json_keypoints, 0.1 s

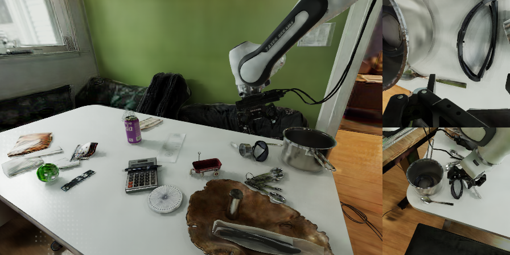R 593 -74 90, -27 -21 -94, 75 57 -34, 88. Camera 237 572 434, 71 -56 -43, -63 -78 -2
{"arm": {"points": [624.9, -49.0, 202.4, 552.4, -104.7, 107.9, 633.0, -43.4, 71.3]}}

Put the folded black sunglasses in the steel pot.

{"arm": {"points": [603.8, -45.1, 197.7, 538.9, -84.1, 90.1, 629.3, -29.1, 69.7]}}
